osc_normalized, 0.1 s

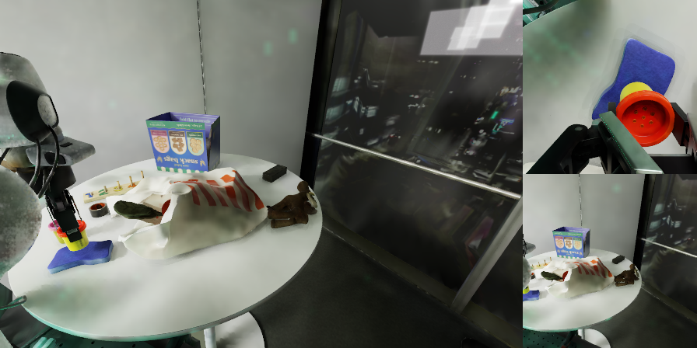R 229 210 83, 1 0 -100, 37 93 0, 51. Camera 33 -321 426, 84 33 -43, 39 -92 4

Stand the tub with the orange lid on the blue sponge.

[0.003, 0.002, -0.036, 0.000, 0.000, 0.000, 0.77]
